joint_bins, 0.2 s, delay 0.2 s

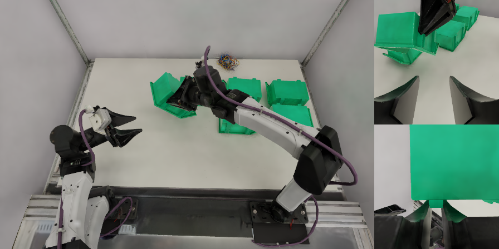R joints 45 98 81 -14 -7 59, 326 82 237, 54 69 -49, 9 -62 -78, 16. L joints 14 40 20 30 75 -5, 226 196 245, 50 -86 1, -86 -50 -8, 46. Camera -115 16 851, 49 2 -87, 2 -100 -1

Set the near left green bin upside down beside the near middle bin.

143 152 152 99 172 125 0 128 127 128 126 127 129 132
